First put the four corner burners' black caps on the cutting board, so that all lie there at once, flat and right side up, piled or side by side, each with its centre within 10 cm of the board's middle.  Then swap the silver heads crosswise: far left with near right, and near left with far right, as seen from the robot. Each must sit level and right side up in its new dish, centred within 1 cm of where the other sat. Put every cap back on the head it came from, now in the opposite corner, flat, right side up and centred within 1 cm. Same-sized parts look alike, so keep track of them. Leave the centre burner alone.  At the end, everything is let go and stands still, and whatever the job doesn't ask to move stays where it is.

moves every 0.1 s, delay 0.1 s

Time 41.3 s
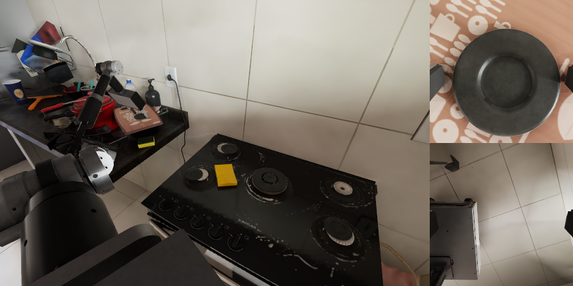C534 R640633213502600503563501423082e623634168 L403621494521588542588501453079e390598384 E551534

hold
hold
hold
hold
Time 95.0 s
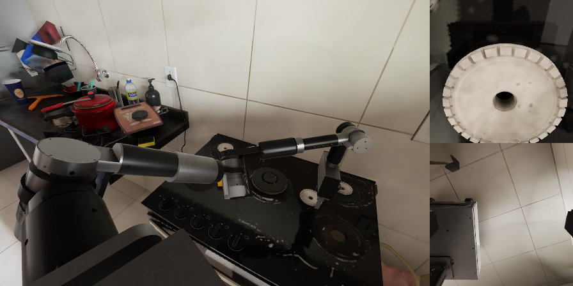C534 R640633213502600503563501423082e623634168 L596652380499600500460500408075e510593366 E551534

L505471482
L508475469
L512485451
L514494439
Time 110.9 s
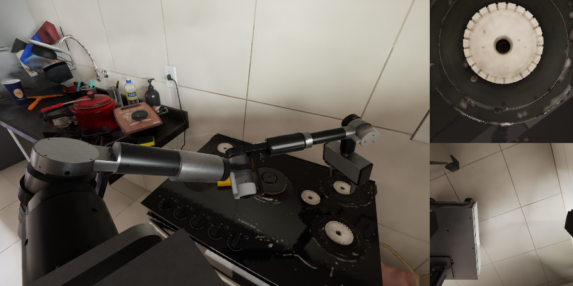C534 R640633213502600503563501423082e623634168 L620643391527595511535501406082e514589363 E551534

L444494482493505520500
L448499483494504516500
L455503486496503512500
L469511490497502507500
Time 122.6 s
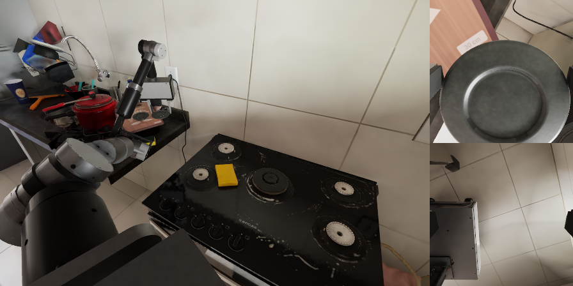C534 R640633213502600503563501423082e623634168 L439607469502597523600499496077e417599395 E551534

L555508460500515500490
L556509460500516500490
L556509460500517500490
L555510460500518500490
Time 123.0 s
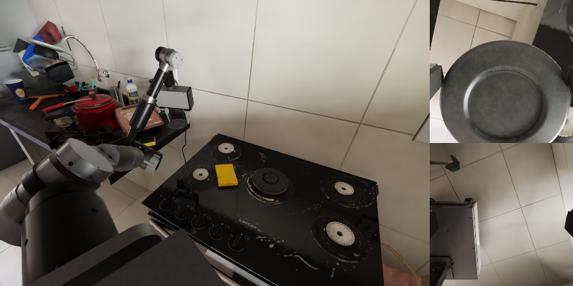C534 R640633213502600503563501423082e623634168 L462610452507597522596499473077e426608393 E551534

L555510460500518500490
L555510460500518501490e534517491
L555510460500519501490e536516490
L557510459500519500490
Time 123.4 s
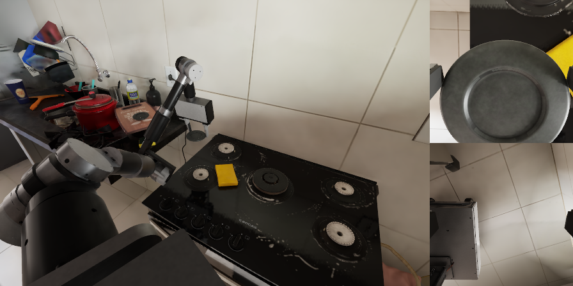C534 R640633213502600503563501423082e623634168 L485615435511598519586500449077e438615389 E551534

L556510459500519500490
L555511459500520500490
L555511459500520500490
L555510459500519501490
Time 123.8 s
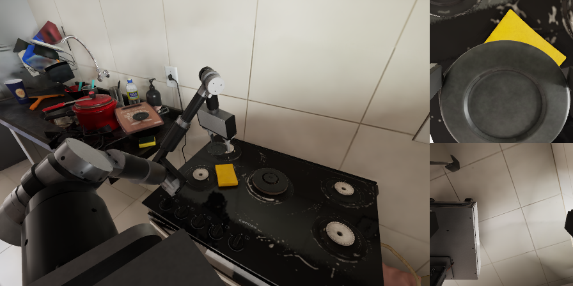C534 R640633213502600503563501423082e623634168 L508620418516598515568501427077e451619385 E551534

L555510459500519501490e537505487
L555510459500519500490e537505485
L556510458499518500490
L555510458500518501490
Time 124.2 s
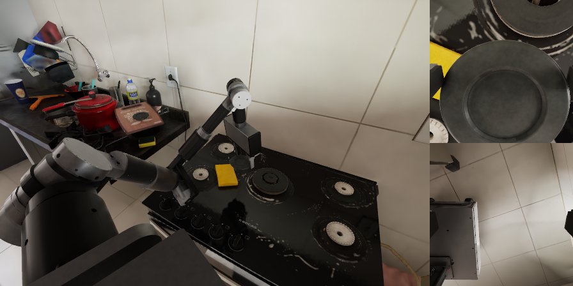C534 R640633213502600503563501423082e623634168 L531624400519598510545501411077e465621380 E551534

L554509458500518501490
L554509459500517500490
L554510459500516500490
L554510459500515501490
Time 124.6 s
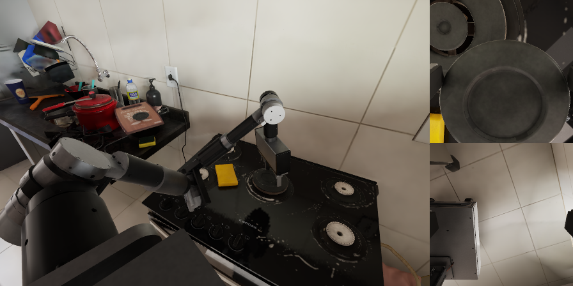C534 R640633213502600503563501423082e623634168 L554629382520598505521501402077e479620375 E551534

L554509459500514501490
L555509458500513500490
L554509458500512500490
L554510459500511500490
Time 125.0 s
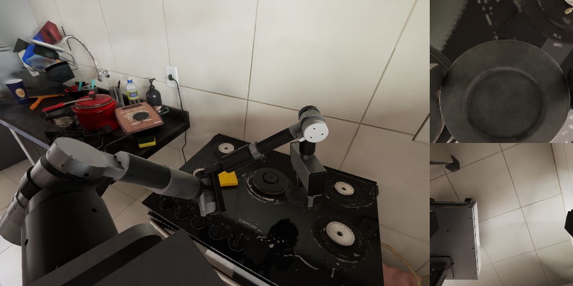C534 R640633213502600503563501423082e623634168 L577633365521598501501501400077e493616368 E551534

L554510459500510500490
L548514463500508501490
L541517468500506501490
L526522479500504500490
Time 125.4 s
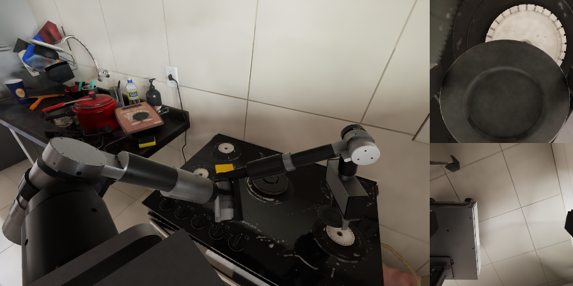C534 R640633213502600503563501423082e623634168 L598639349520598498488500401078e506610359 E551534

L513525489
L504521496e497502503
L500515499e496500507
L499511502
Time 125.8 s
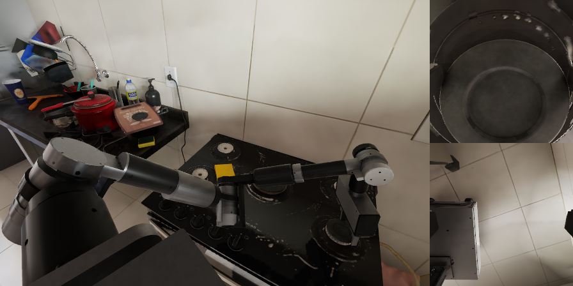C534 R640633213502600503563501423082e623634168 L604648344520598497485500401078e508611356 E551534

L500508501
L500504500500500500514
L499502500500500500505
hold
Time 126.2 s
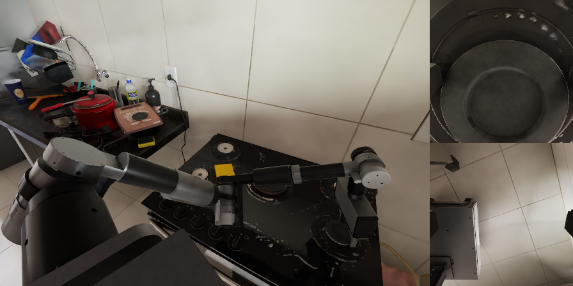C534 R640633213502600503563501423082e623634168 L604650345520598497485500401080e507611357 E551534

Le500495505
Le500495505
hold
hold
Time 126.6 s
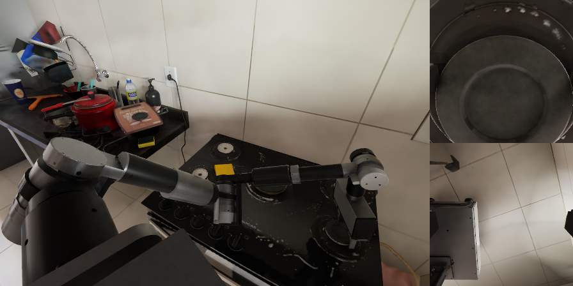C534 R640633213502600503563501423082e623634168 L604651345520598497485500401083e507611358 E551534

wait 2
L501493500
L501487500
L497477502
L493469505
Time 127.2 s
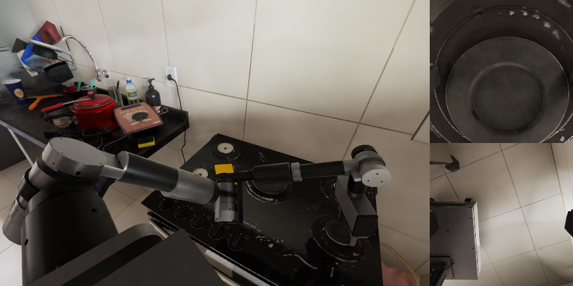C534 R640633213502600503563501423082e623634168 L603647345520598498485501401083e507609359 E551534

L478470516500501500500
L465475526
L454482535501501501500e469502533
L448486539e462504534
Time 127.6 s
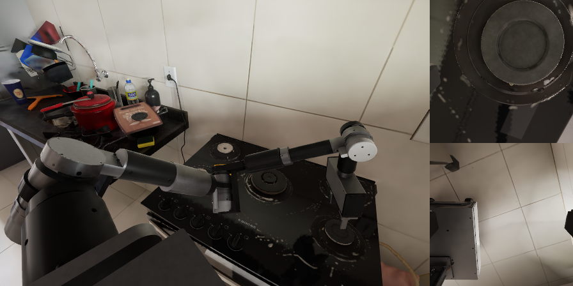C534 R640633213502600503563501423082e623634168 L593635353520598498484501401083e502607366 E551534

L445489541501502501500
L445490541
L445490541501502502500
L445489541501502502500
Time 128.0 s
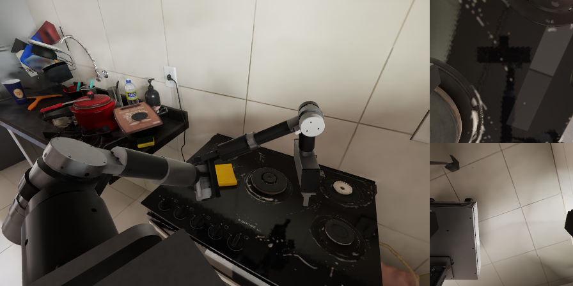C534 R640633213502600503563501423082e623634168 L573631367519598498481502402083e488609378 E551534

L445489540501502501500
L444489540501502501500
L444489540501503502500
L444489541501503502500
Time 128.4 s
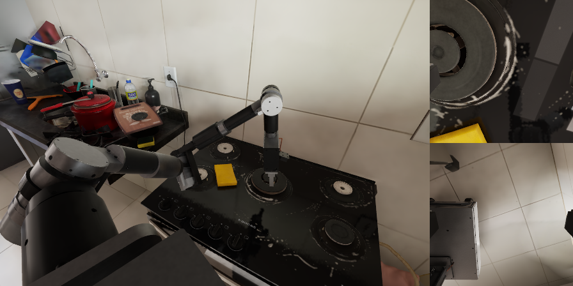C534 R640633213502600503563501423082e623634168 L547626386516599499476502403083e467608389 E551534

L445489541501502502500
L444489540501502502500
L444489540501503502500
L444489540501503502500
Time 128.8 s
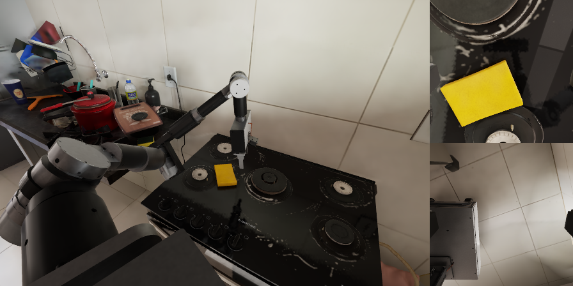C534 R640633213502600503563501423082e623634168 L524621403513599499471503404083e448605395 E551534

L444489540502502502500
L444489540502502502500
L444489540501502502500
L444488539501502503500
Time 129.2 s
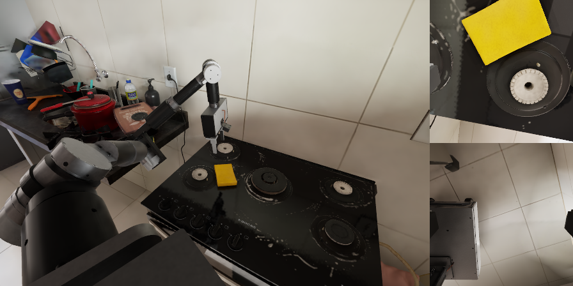C534 R640633213502600503563501423082e623634168 L501617420510599501466504406083e429599398 E551534

L444488539501503503500
L444489539501503502500
L443490539501502502500
L444490539501502502500
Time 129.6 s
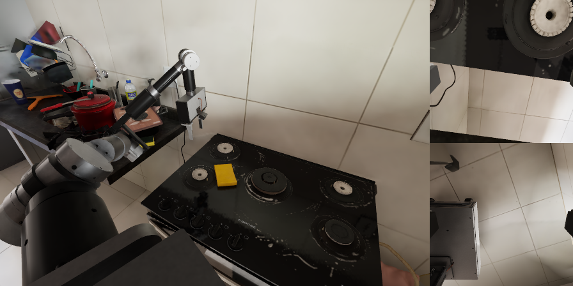C534 R640633213502600503563501423082e623634168 L477612436507600502461504408083e413591398 E551534

L444490539501502502500
L444491539501501502500
L444492539501501502500
L444492539501502501500
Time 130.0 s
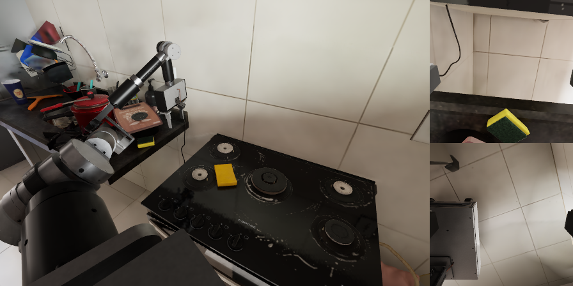C534 R640633213502600503563501423082e623634168 L454609453505600503457504410083e402583397 E551534

L444493539500502501500
L443495539500501502500
L444497538
L444498538501501501500
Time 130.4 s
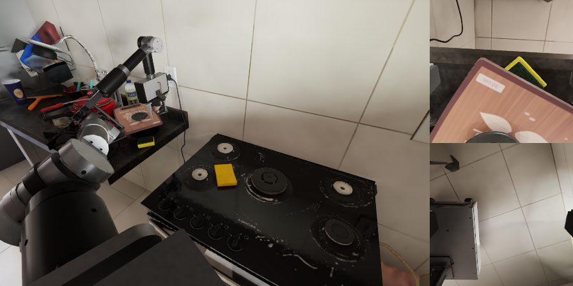C534 R640633213502600503563501423082e623634168 L431607470503600503453504412083e397572397 E551534

L451500534
L457503529
L473509519
L486513511
